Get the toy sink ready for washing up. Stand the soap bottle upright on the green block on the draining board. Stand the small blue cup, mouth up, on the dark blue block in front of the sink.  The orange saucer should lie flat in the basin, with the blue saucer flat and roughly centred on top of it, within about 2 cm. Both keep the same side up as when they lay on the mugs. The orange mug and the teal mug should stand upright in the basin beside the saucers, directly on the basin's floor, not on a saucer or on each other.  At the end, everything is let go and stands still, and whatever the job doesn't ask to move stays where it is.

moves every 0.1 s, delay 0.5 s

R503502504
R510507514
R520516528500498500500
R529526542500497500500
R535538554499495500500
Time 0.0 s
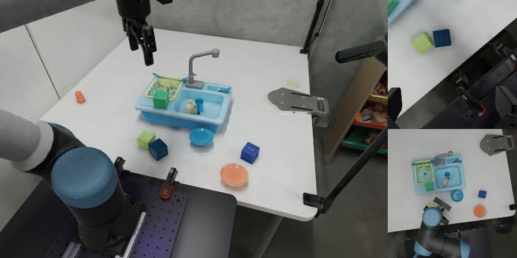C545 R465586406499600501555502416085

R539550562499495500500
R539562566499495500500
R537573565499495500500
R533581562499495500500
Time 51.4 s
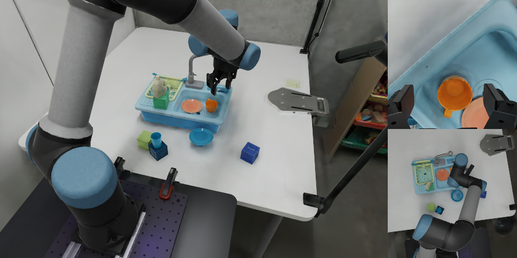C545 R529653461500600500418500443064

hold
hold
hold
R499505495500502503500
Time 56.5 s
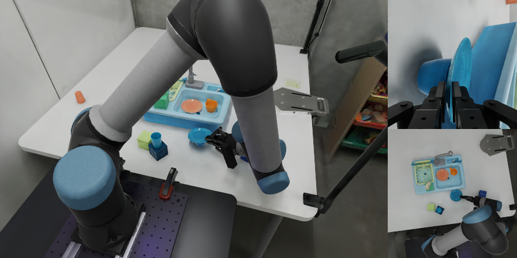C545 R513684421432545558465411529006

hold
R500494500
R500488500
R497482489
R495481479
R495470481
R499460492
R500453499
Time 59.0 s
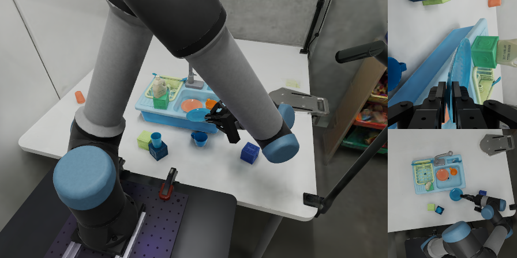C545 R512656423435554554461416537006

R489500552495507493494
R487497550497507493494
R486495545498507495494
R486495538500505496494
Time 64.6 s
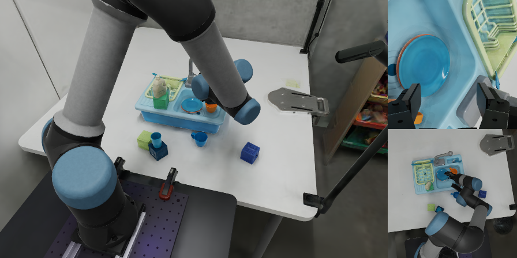C545 R505658463456571556456429555052

hold
R500504497498499498500
R499513489494497494500
R498525477488494489500
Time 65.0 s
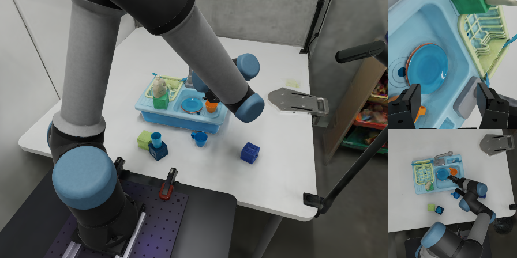C545 R506650455456571556456429555052

R499534465483492483500
R502537457480490480500
R507534452479489478500
R510527452479489478500
R512519455481491480500
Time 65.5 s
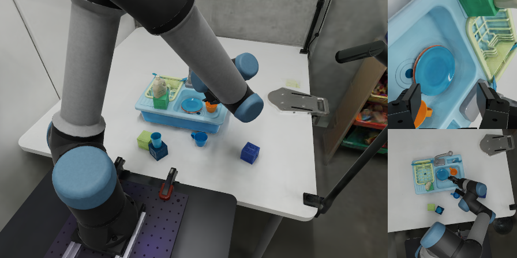C545 R506654452459577549450436558052

R511511464484493484500
R508505477490496490500
R503501491495498495500
hold
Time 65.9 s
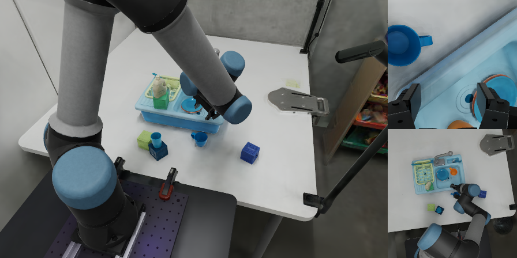C545 R508667434478595522429469563052

hold
hold
hold
R500506500500500500470
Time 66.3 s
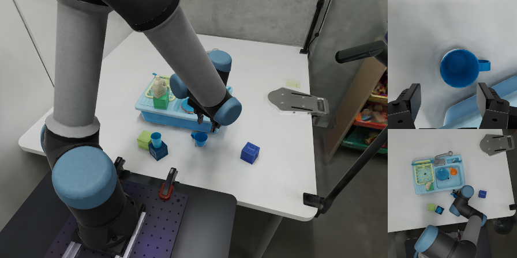C545 R512670424492599506422489562052

R500512500500500500470
R500517500500500500471
R500517500500500500485
R499518499
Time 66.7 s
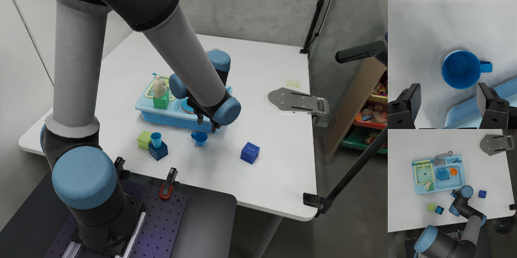C545 R511670425492599506422490562052

R498518499
R498518498
R498518499
R498519498
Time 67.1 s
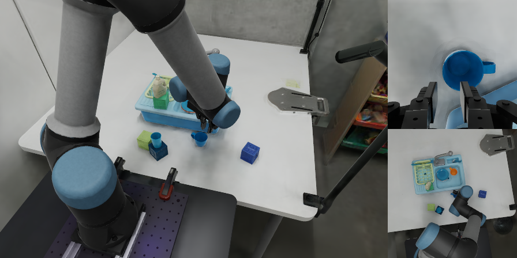C545 R512674425492599506422490562022

R499520499
R499519498
R499518499
R499515499
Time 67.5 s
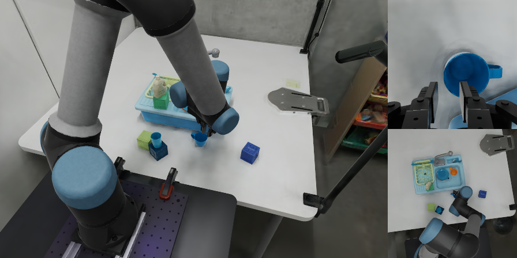C545 R512680425492599507422490562022

R499513499
R499509499
R500507499
R500505499500499500478
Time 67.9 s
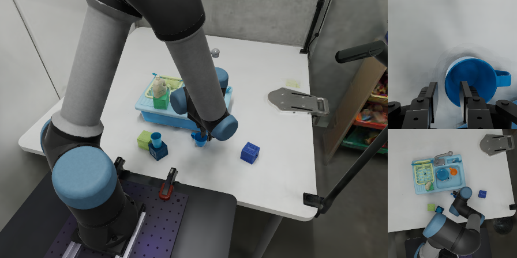C545 R511686425492599506422490562022

R499504499500499500478
R500502499500500500479
R499502499500500501493
R499502499500500501494
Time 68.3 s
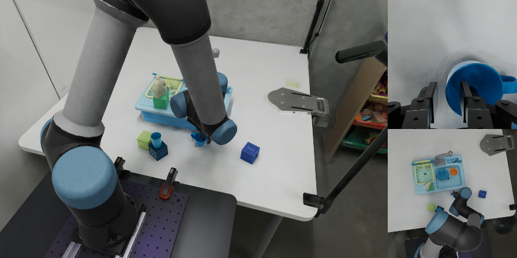C545 R511689425492599506422490562022

R499502499499500501494
R499502499499501501494
R499502499
R499502499
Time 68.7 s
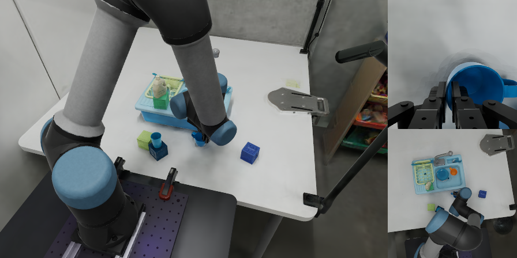C545 R511689425493599507422490561006

R499502498
R499502498
R499496498
R499490499
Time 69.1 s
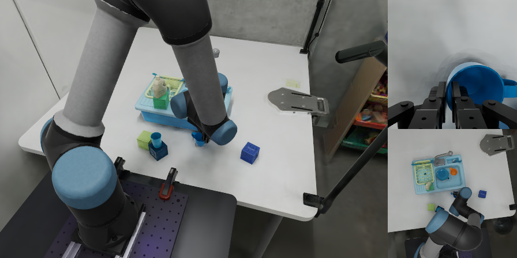C545 R511689425492599506422490561006

R499487497
R499489495
R499477495
R499464497
R500454499
R500455499
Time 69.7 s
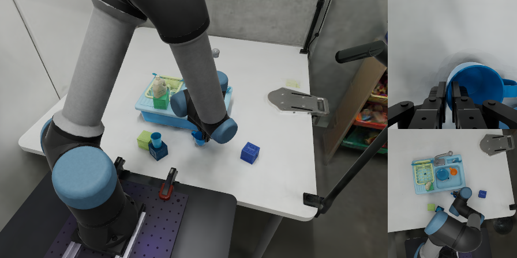C545 R511686425492599506422490561006

R501455499
R501455500
R502471500
R502487500
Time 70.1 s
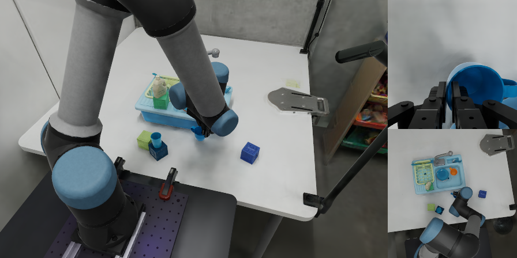C545 R510675423491599506422489561005

hold
hold
R503499509500496500494
R506498530500488500494
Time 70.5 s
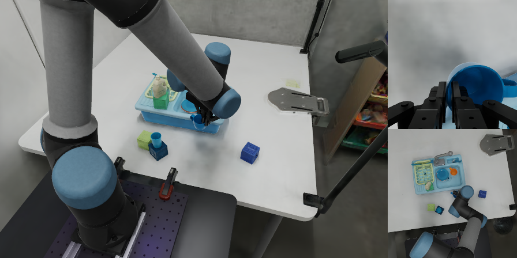C545 R510660423491599506422489561005

R508498557500478500494
R505499574500473500494
R499500573500473500494
R495501553500480500494
R496503525500490500494
